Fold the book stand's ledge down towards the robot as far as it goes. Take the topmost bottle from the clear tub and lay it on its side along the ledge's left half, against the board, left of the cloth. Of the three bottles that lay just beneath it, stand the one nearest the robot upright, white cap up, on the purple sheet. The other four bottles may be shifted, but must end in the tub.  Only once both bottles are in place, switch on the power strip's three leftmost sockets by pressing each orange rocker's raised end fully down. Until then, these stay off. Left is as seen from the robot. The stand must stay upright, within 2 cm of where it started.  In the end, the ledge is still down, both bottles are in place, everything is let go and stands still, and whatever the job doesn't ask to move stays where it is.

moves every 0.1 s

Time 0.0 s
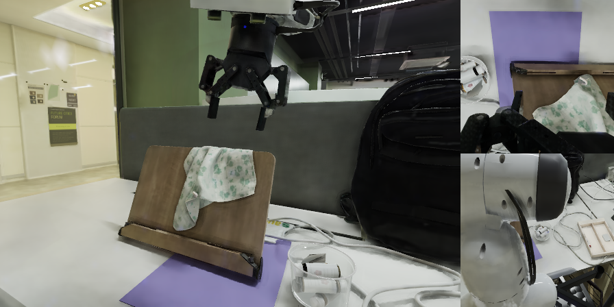C507 R500502353481598510411479541088e427394275

R490508507500494499460
R479517514501488498460
R474521518501485497460
R470526521502483496460
R469527522502481496460
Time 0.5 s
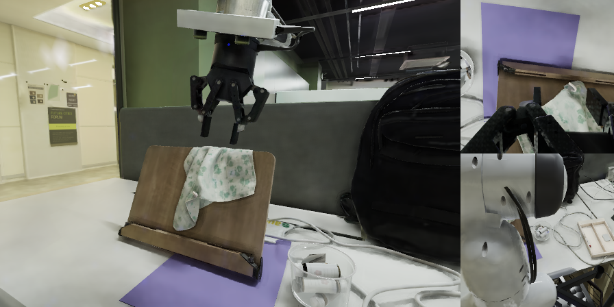C507 R492508358482598508406481528048e426394276

R472525520502482496460
R472525520502482496460
R471525521503481496468
R473523520503482496478
R471524521503481496488
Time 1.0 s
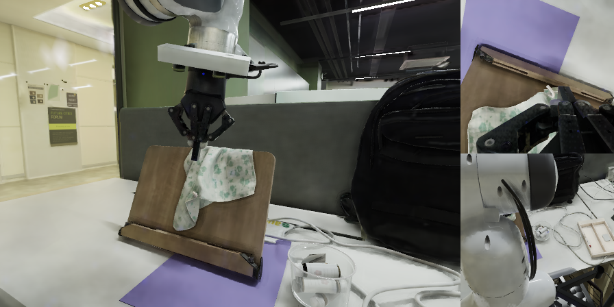C507 R481517365485599505401485507001e426394280

R470525522503481497500
R472524521503482497500
R471525522503482497500
R470526523503481497500
R472524522503482497500
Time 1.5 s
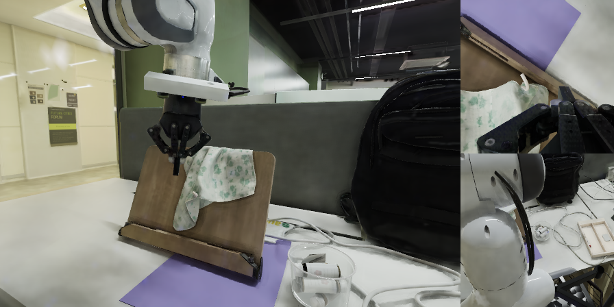C507 R470526372488599504402489484000e425395286

R470525523503482497500
R470526524503481497500
R472525522503483498500
R471526523503482497500
R470527524503481497500
